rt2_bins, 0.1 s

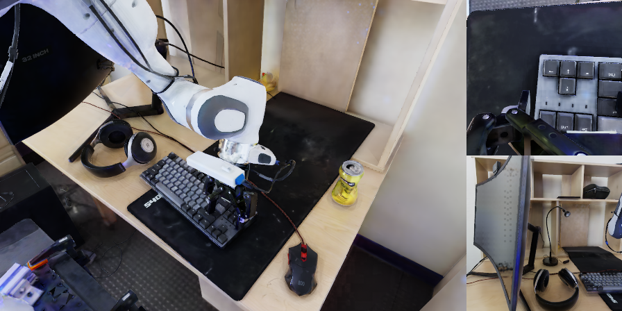R 451 -188 39, -43 -8 -90, 7 99 -12, 88. Camera 113 -472 638, 61 45 -66, 58 -81 -2

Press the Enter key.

0 128 128 140 128 128 128 0
